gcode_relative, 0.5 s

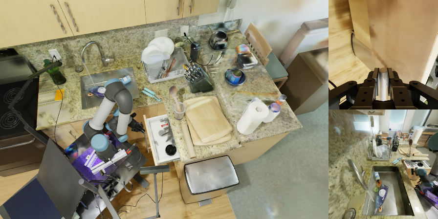R 331 -92 -77, 22 -68 -70, 62 -45 64, 11. Camera -133 -725 1592, 39 32 -86, 64 -77 0

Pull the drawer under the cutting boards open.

G91 G1 X-4.2 Y3.0 Z0.0 A0.0 B0.0 C0.0 S0.0
